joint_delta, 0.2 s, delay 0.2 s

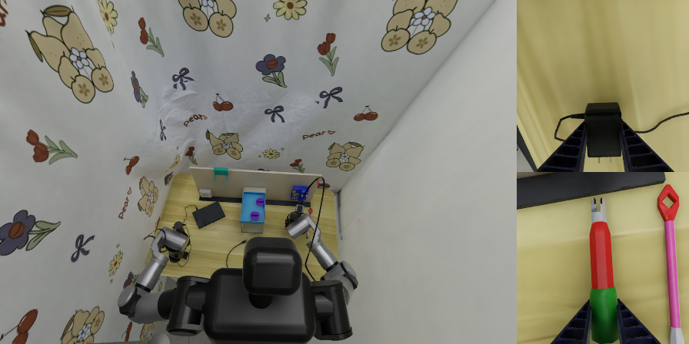R joints -30 -28 29 -94 -17 80 -42, 437 -209 17, 43 -8 -90, -19 -98 0, 26. L joints -1 53 -7 -110 44 89 -4, 258 394 27, 3 13 -99, 96 -29 -1, 34. Camera -82 22 1413, 52 -1 -85, 2 -100 2

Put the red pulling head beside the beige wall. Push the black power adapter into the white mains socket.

R500500500500500500500474 L444439499523461566337466
